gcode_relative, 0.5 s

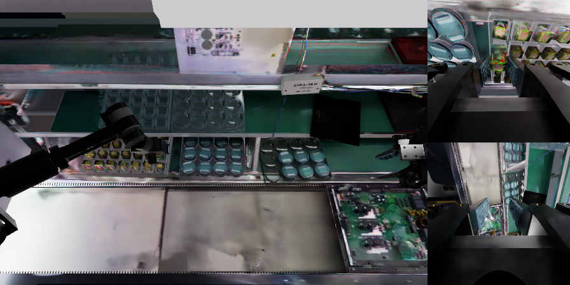R 334 -440 480, 27 10 -96, 96 -7 27, 37. L 581 149 119, 42 2 -91, -3 100 1, 31. Camera 58 -63 1016, 53 0 -85, 0 -100 0

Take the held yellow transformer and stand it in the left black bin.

T1 G91 G1 X45.5 Y166.9 Z-98.1 A15.2 B1.2 C24.1 S39.1
T2 G91 G1 X0.0 Y0.0 Z0.0 A0.0 B0.0 C0.0 S28.9
